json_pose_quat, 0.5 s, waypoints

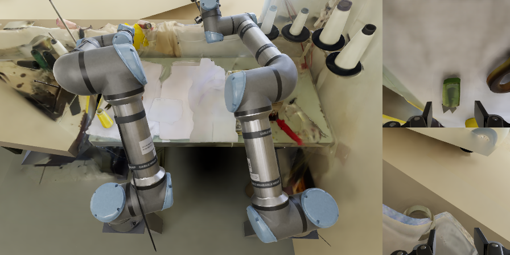R 944 10 209, 70 0 -71, 40 -82 41, 50. L 563 470 46, -57 29 -77, -46 -89 1, 54. Camera -123 50 939, 48 3 -88, 3 -100 -2
{"right": {"position": [0.944, 0.010, 0.209], "rotation": [0.117, 0.882, 0.277, 0.363], "gripper": 0.050}, "left": {"position": [0.563, 0.470, 0.046], "rotation": [0.079, -0.913, 0.225, 0.331], "gripper": 0.054}}

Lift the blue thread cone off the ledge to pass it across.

{"right": {"position": [0.916, -0.030, 0.240], "rotation": [0.225, 0.835, 0.443, 0.237]}}
